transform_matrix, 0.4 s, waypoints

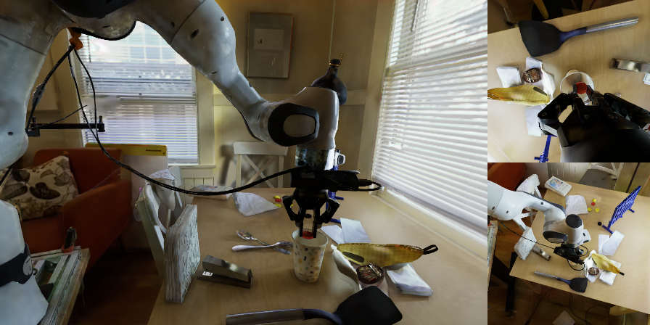R 639 -72 127, 0 0 -100, -87 49 1, 29. Camera 271 -513 428, 39 90 -22, 92 -39 2
matrix: -0.493 -0.870 -0.004 0.639 -0.870 0.493 0.004 -0.072 -0.002 0.006 -1.000 0.127; gripper: 0.029

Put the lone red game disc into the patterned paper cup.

matrix: -0.508 -0.861 0.003 0.646 -0.861 0.508 0.001 -0.072 -0.002 -0.002 -1.000 0.099; gripper: 0.000
